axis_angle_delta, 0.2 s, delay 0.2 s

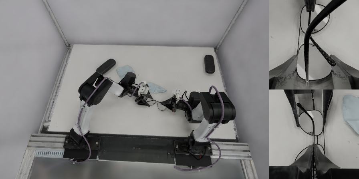R 249 -149 49, 35 92 -18, 93 -36 -3, 3. L 271 -72 18, -33 -91 -25, -94 34 0, 50. Camera -182 -12 960, 49 4 -87, 5 -100 -2

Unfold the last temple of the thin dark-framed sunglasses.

right position: 0.1 0.1 0.3; rotation: 0.00 -0.94 0.35 1.2; gripper: 1.7
left position: -0.2 0.2 -0.5; rotation: 0.35 0.78 -0.51 1.2; gripper: 0.7
